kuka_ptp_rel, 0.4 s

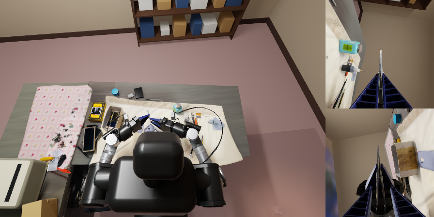R joints -9 -20 17 -103 -95 45 -69, 376 37 210, 46 88 -12, -17 -5 -98, 34. L joints 2 22 -9 -106 100 36 73, 412 57 205, 68 -72 -9, 17 4 99, 8. Camera -27 -39 1243, 43 0 -90, 0 -100 0

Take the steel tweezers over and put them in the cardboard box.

R: PTP_REL {A1 3.65, A2 -2.79, A3 -2.55, A4 -3.21, A5 -3.10, A6 2.04, A7 -1.14}
R: GRIP(33.8)
L: PTP_REL {A1 -0.86, A2 3.36, A3 2.54, A4 1.68, A5 1.48, A6 3.11, A7 1.28}
L: GRIP(0.0)
